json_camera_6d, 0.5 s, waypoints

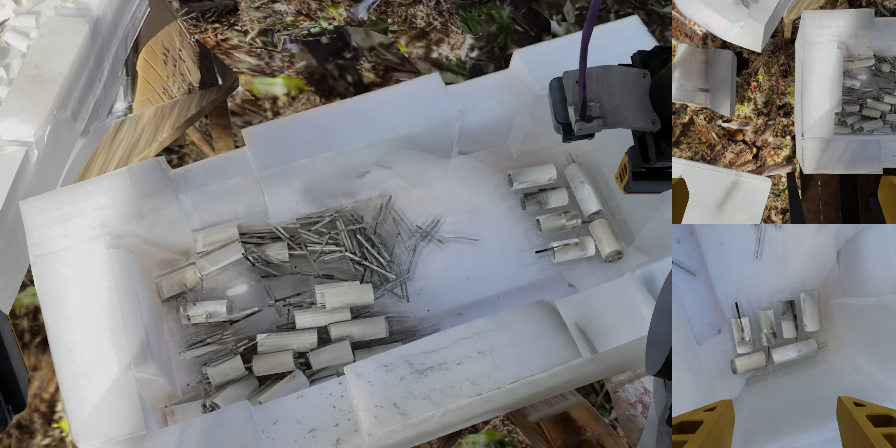R 251 -70 827, -26 31 91, -9 -95 30, 49. L -246 88 520, -14 -3 99, 94 -31 12, 93. Camera 887, 0 -42 -91
{"right": {"position": [0.251, -0.070, 0.827], "rotation": [-0.962, 0.007, -0.273, -0.092, -0.949, 0.301], "gripper": 0.049}, "left": {"position": [-0.246, 0.088, 0.520], "rotation": [-0.306, -0.949, -0.077, 0.941, -0.314, 0.125], "gripper": 0.093}}

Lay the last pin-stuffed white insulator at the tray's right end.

{"right": {"position": [0.250, -0.068, 0.828], "rotation": [-0.961, 0.002, -0.277, -0.091, -0.946, 0.311], "gripper": 0.050}, "left": {"position": [-0.246, 0.088, 0.520], "rotation": [-0.306, -0.949, -0.079, 0.941, -0.314, 0.125], "gripper": 0.093}}
